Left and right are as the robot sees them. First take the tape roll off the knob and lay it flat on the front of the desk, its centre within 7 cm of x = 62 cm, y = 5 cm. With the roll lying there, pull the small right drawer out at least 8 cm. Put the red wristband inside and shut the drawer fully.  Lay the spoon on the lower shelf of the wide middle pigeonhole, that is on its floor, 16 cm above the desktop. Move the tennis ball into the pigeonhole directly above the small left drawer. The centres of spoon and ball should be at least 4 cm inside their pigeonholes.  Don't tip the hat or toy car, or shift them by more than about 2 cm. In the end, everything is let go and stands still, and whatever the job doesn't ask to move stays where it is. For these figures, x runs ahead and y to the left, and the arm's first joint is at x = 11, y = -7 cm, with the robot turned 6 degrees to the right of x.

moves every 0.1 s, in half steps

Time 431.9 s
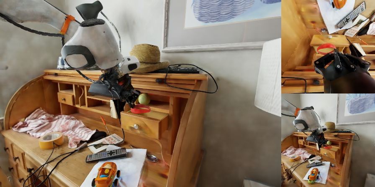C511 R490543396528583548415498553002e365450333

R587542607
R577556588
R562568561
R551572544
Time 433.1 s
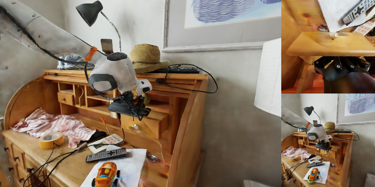C511 R500566411526586544415499553002e379468347

R528492515509500491498
R526494514508500493498
R521500512506500494498
R515502506
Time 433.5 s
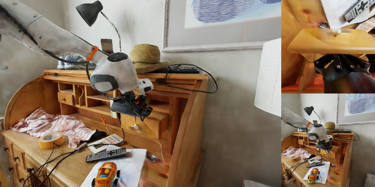C511 R503565412529583547415499553002e380469347

R508502507
R502502505
hold
hold
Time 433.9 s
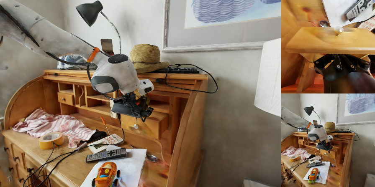C511 R503566413529583547415500553002e381470347

R496498498
R497498496
R497498496
R497498496
R497498496
R497498496
R497498496
R496498498500500500522
R496498498500500500522
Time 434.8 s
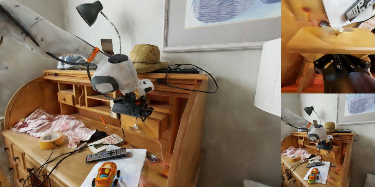C511 R504565413530583547415500553010e381470347

R496498498500500500519
R496498498500500500510
R496498498
R496498498
R496498498
R496500498
R496500498
R496502498
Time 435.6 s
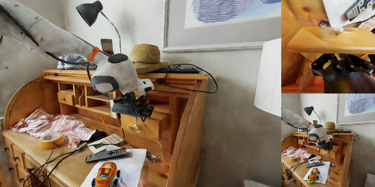C511 R504565413530583548415500553024e381470347

hold
R491480491
R487458482
R476432464
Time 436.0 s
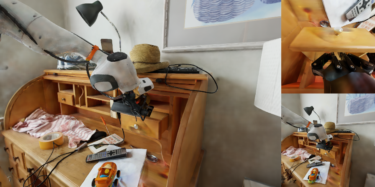C511 R503564412530583548415500553024e380469346

R463414450
R444416428
R427426412
R415462406504496500476
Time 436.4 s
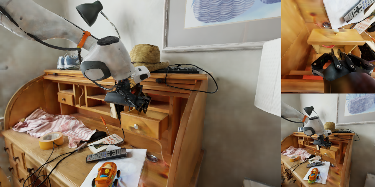C511 R500551404532581548416501555024e374459340

R409492404509496496476
R420522426519496490479
R434542450527498485489
R466542488525498484500
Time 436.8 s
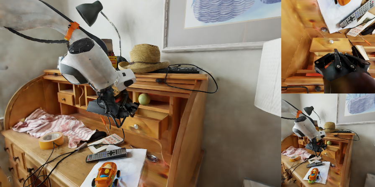C511 R488553391535574558415499553000e368450331

R493538517519498486500
R527522551513498489500
R550512575507500492500
R571510591
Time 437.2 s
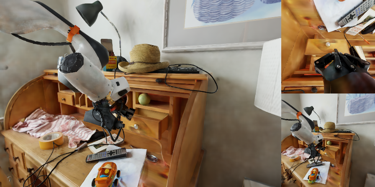C511 R486557396538568563415499552000e369451331

R585510599
R586514597
R583514593
R577514581
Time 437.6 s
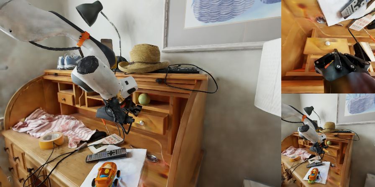C511 R493557408538566564415499552000e374457337

R569514570
R559512555
R552510547
R543508535
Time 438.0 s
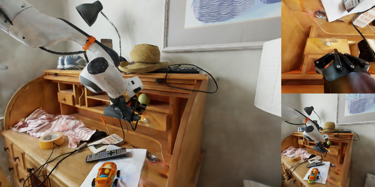C511 R498557414539566564415499552000e377461341

R536508526
R531508519
R528508515
R526506514
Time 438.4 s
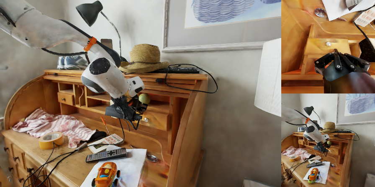C511 R499557415539566564415500552000e378463342

R525506513
R523506512
R518504510
R512502507
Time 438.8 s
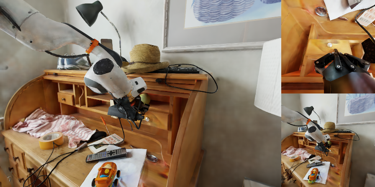C511 R502559416539567563415500553000e379465343

R506498501
R500500500
R500500500
hold
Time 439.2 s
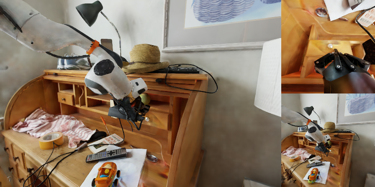C511 R502559416539568562415500553000e380465343

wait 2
R497496501
R497496501
R487500477499498502500
R477506451
R478532420490492506540
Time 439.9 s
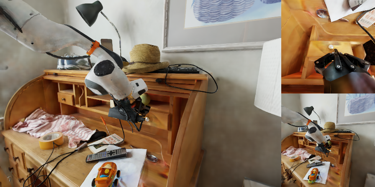C511 R503561414539568561416501553002e380466343

R479554393485488510540
R491588392478480515540
R504616404472476519540
R514642433468476521540
